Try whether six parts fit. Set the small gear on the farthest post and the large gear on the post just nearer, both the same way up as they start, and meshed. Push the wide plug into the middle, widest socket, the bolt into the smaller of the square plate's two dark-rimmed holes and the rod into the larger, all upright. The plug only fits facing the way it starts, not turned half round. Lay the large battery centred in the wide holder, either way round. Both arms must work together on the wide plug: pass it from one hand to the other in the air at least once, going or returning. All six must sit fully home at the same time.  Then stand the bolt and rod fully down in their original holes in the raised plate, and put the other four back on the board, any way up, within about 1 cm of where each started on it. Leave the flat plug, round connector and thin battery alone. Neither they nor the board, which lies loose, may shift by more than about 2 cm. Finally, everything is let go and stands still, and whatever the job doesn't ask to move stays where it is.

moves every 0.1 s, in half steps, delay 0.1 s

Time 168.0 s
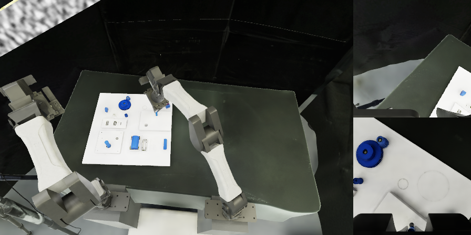C559 R479715387466590526581514557010 L384668351456568558579499561072

R498510506
R498510506
R498510506
R498510506
R498510504
R498510504
R498510502
R498510502
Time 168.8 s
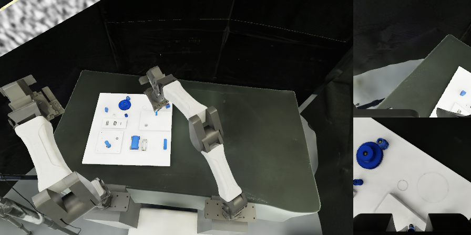C559 R478715387465590527581514557010 L384668351456568558579499561072

R500510500
R500510500
R500510500
R500510500
R500508500
R500504500
hold
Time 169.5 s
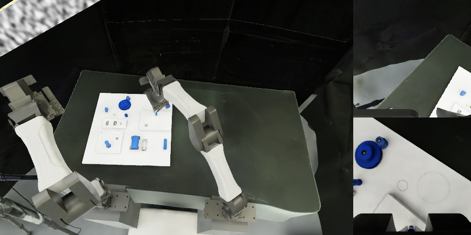C559 R478716387465590526581514557010 L384668351456568558579499561072

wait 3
R500498500504502500490
hold
R500500500506502502490
R500498498508500501490
R500496498512500501490
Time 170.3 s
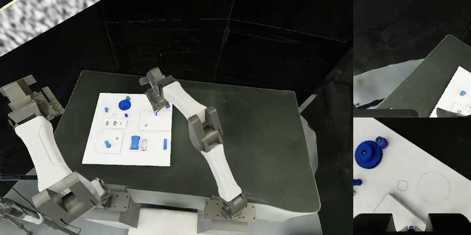C559 R478716387465590527580515558010 L384668351456568558579499561072

R500496498514502499490
R502496500516502499490
R502496500518502499490
R502496500520502499490
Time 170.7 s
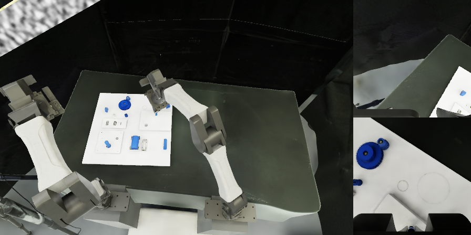C559 R478716387464588531580513558010 L384668351456568558579499561072

R502494500520502497490
R500494500520502497490
R502492500518502497490
R502490500518502499490
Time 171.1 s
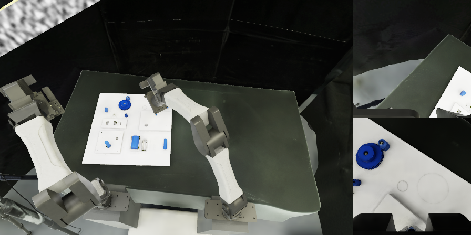C559 R478717387464585538581508559010 L384668351456568558579499561072

R502488500518500499490
R502486500516500499490
R500482500516500499490
R502482500514500499490
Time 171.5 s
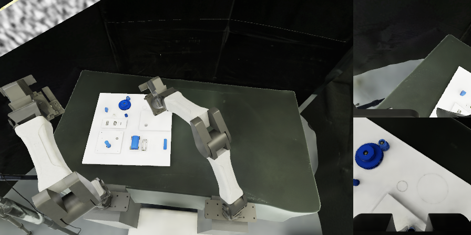C559 R478718386464583542581505559010 L384668351456568558579499561072

R502482500514500499490
R500482500512500499490
R502482500512500499490
R500486500510500499490
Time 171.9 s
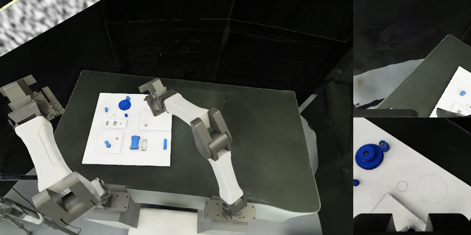C559 R478718386465582545581502559010 L384668351456568558579499561072

R500490500510500499491
R500494500506500500490
R500496502
R500496500
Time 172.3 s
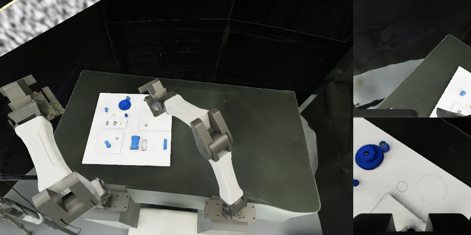C559 R478718386465581547581501559010 L384668351456568558579499561072

R500496500
R500496500
R500496500
R500496500
R500496500
R500496502
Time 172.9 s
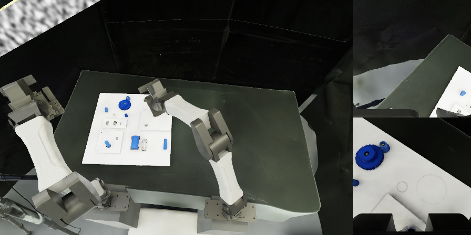C559 R478718386465580548581501559010 L384668351456568558579499561072

R500496502
R500496502
R500496500
R500496500
R500496500
R500496502
R500496500
R500496500
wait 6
R500498500500500502514
R500496500500500502514
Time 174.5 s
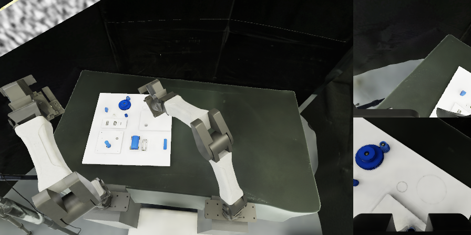C559 R478718386465580548581500559010 L384668351456568558579499561072

R500498500500500502514
hold
R500504496
R502508494
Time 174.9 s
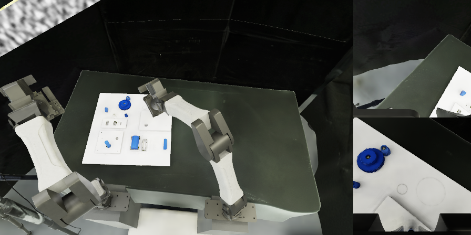C559 R478717387464579550581500559025 L384668351456568558579499561072

R502494494
R502478494
R493446486496498498500
R483414481
R451414457500488500500
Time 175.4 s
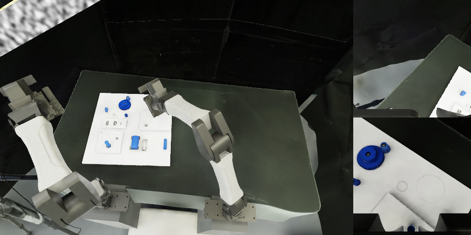C559 R479715386465581548581500559025 L384668351456568558579499561072

R421432427500478500500
R401470399498470498500
R396498389494468494500
R403510394494470494500
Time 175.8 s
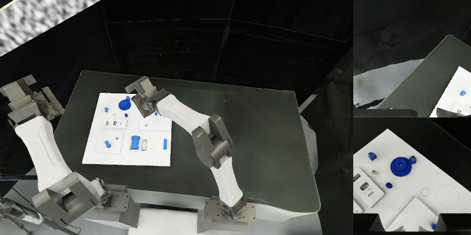C559 R466704376458579546573499568025 L384668351456568558579499561072

R407508404494474494500
R406506412496474496500
R402512412496474496500
R410528414494476494504
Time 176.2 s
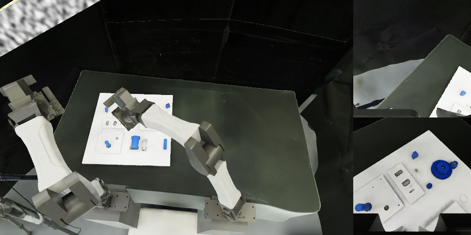C559 R449701360451578538561499580025 L384668351456568558579499561072

R420542415491476491500
R437546428491480489505
R448540441491484489500
R465534458493490490500
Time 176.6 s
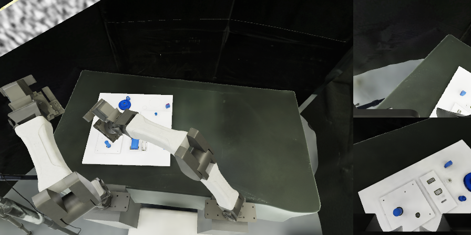C559 R436701347446578532550499587028 L384668351456568558579499561072

R476532472493492490500
R489534483493496490500
R495536490493498492500
R499538492493498490500
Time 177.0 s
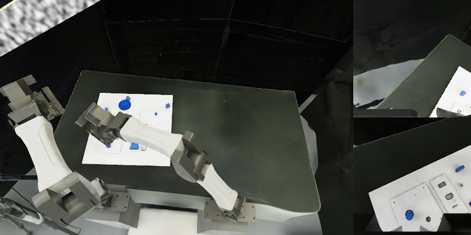C559 R432701343445578529546499589029 L384668351456568558579499561072

R499538492493498490500
R499538492493498492500
R497536492493498492500
R497532492495498492500
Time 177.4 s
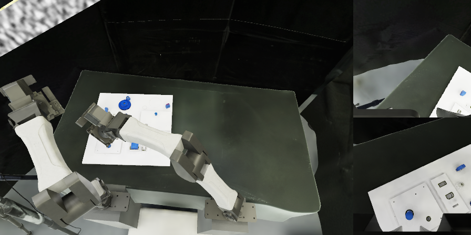C559 R432702343446579529546499589029 L384668351456568558579499561072

R500520494
R498504496
R498492498
R496490500
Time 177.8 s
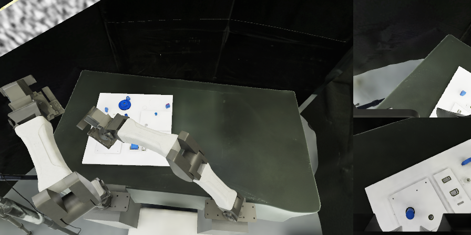C559 R432707342449582527546499589029 L384668351456568558579499561072

R498494500
R498496500
R498496500
R498496500
R498496500
R498496500
R498496502
R498496502
R498496502
R500496502
hold
R492504505
R486510507
R479520509
R477538510
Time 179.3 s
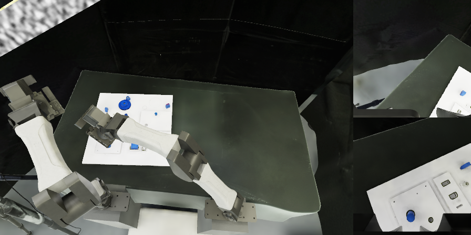C559 R430704343447580528546499589029 L384668351456568558579499561072

R482552507
R488558505496500496500
R496550500
R496542500
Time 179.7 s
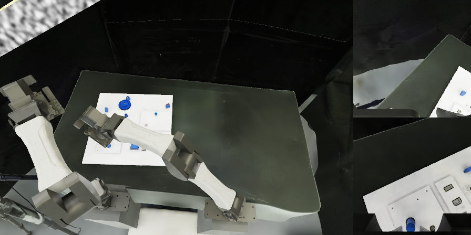C559 R427709344448581528546499589029 L384668351456568558579499561072

R498538500
R504542498
R506540498
R506538496496500494500
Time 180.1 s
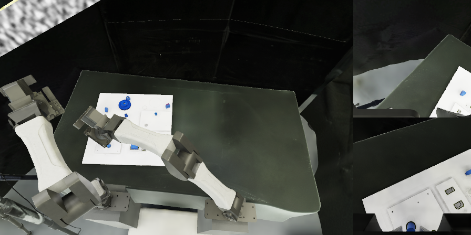C559 R426710345446579528546499589029 L384668351456568558579499561072

R508536495496500494500
R508536495496500494500
R508536495496500494500
R508536495496500494500
R508534495496500494500
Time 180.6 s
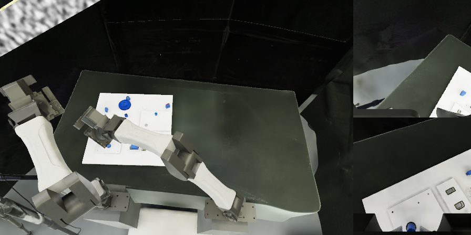C559 R426710345446579528545500589029 L384668351456568558579499561072

R508528497498500494500
R504514500
hold
R500492502
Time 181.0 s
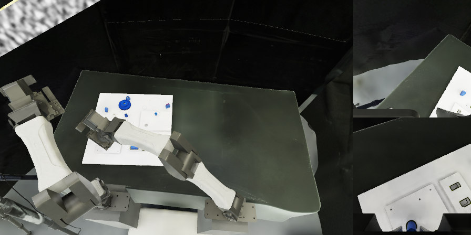C559 R427715344448581526545500589029 L384668351456568558579499561072

R500492502
R498492502
R500492502
R500492502
R500492502
R500492502
R500494502
R500494502
R498494502
R498494500
R498494500
R498494500
R498494500
R498494500
R498494500500500502471
R498494500500500502471
R498494500500500502484
